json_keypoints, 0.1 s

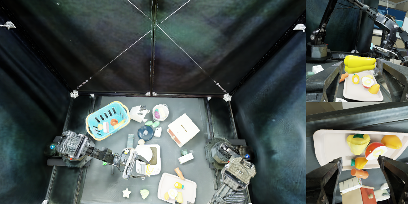R -275 -186 66, 35 10 -93, 8 99 13, 59. L -113 16 180, -23 -94 26, -94 28 20, 56. Camera -173 6 1137, 44 -2 -90, 1 -100 3
{"right": {"points": [-316.5, -197.0, 178.2, -278.2, -224.8, 61.0, -272.1, -146.2, 71.3]}, "left": {"points": [-85.6, 129.0, 149.5, -149.1, 27.2, 187.7, -77.4, 5.5, 172.6]}}

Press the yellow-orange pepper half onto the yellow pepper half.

{"right": {"points": [-317.9, -195.3, 173.2, -279.6, -226.0, 56.7, -273.2, -146.9, 65.3]}, "left": {"points": [-82.0, 129.6, 149.0, -141.2, 25.8, 185.7, -75.8, 7.0, 172.2]}}
